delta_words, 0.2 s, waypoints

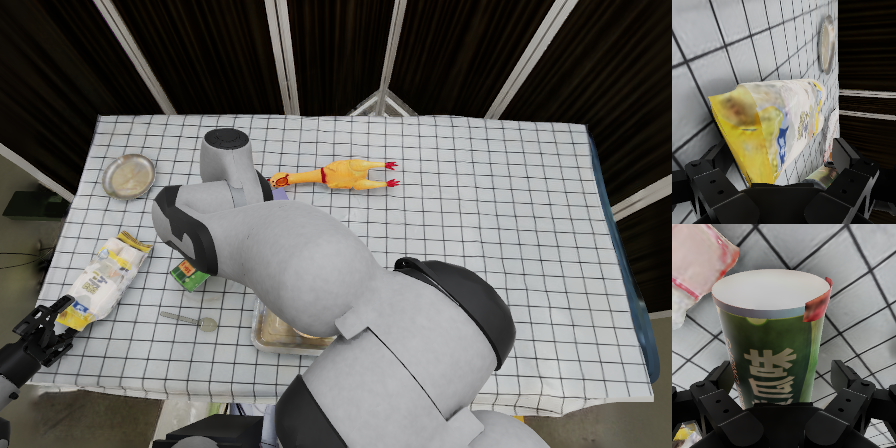R -247 803 255, -24 93 -27, 73 -1 -68, 85. L -539 788 107, 36 45 82, 19 -89 41, 85. Camera 836, 1 93 36, 100 -1 0

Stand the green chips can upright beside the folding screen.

R left 6 down 5 away 4 tipleft 1 close 4 L left 17 up 17 near 44 tipaway 2 cw 1 tipright 1 open 1
